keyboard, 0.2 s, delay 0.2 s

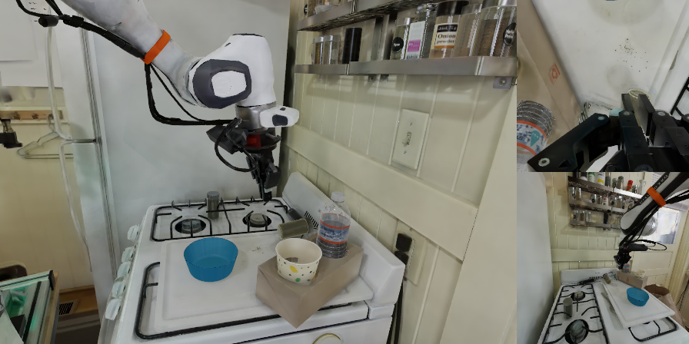R 30 277 647, 15 99 6, -44 1 90, 11. Camera 501, 1 32 95, 100 -5 0

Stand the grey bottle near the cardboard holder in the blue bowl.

> d24 f22 w20 k1 e2 j2 z53
